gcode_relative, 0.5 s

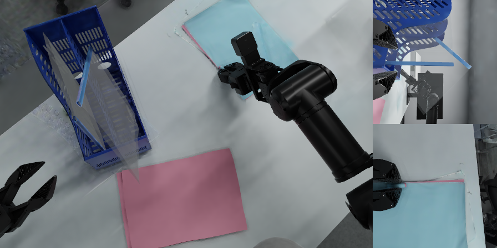R 608 -255 15, 63 14 -77, 22 -98 0, 9. L 457 262 168, 36 -92 17, -93 -37 0, 40. Camera 198 23 1006, 28 -11 -95, -36 -93 0

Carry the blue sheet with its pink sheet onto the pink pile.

T1 G91 G1 X-33.9 Y2.9 Z24.5 A6.7 B1.3 C1.2 S0.0
T2 G91 G1 X0.0 Y0.0 Z0.0 A0.0 B0.0 C0.0 S40.4
